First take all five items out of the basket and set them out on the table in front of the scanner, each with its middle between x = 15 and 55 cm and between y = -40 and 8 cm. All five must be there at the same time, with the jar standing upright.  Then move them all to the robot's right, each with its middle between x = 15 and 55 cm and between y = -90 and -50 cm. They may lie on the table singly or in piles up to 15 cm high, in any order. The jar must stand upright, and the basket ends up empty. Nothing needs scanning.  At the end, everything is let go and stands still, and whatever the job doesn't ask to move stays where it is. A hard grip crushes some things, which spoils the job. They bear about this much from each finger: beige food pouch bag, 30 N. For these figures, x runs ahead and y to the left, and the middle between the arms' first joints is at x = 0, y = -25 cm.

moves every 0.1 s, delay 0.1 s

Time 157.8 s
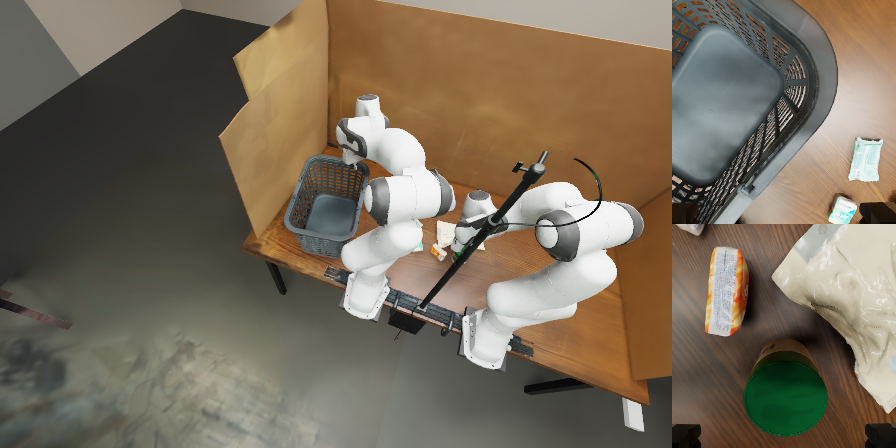C556 R644788413515598484573500569078e651648347 L534731476505599485591502542077e548648369

L496499508498503498500
L497500506
L499500504
hold
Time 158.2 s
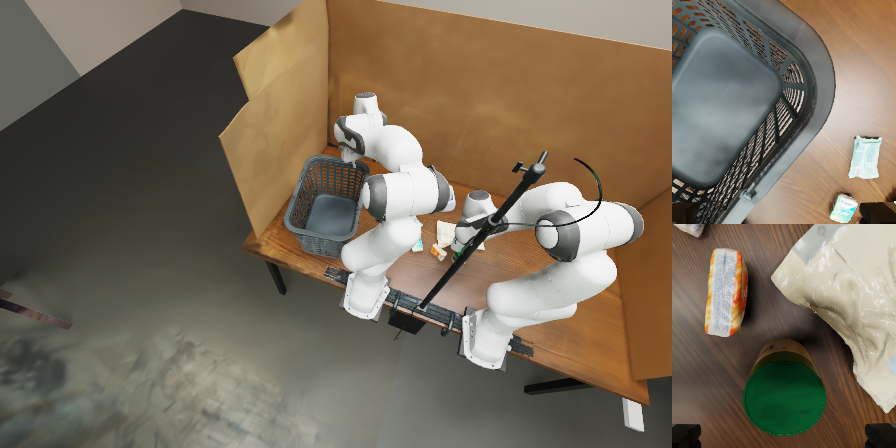C556 R644787413515598485573500569078e651648346 L533730478506598483592501539077e547647372

hold
L501499498
L501499498
L501499498
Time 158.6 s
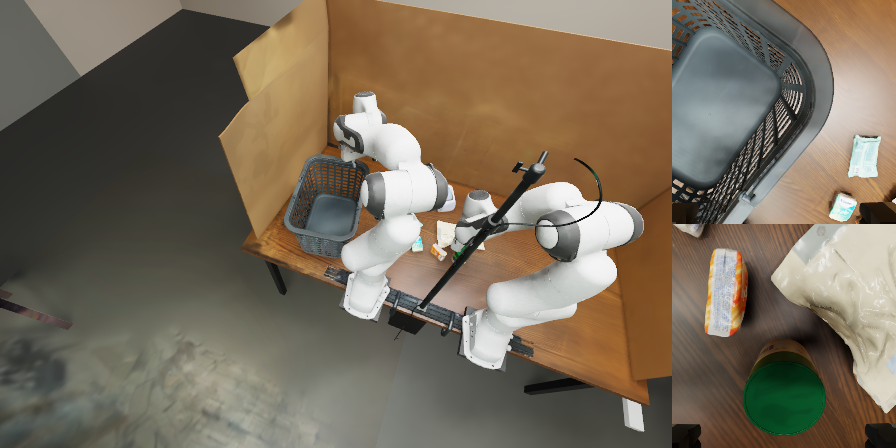C556 R644787413515598485573500569078e651648346 L533730479507598482592500539077e546647373

L501499498
L501499498
L501499498
L501499498
L501499498
L501500498
L501501498
L501501498
L500502498
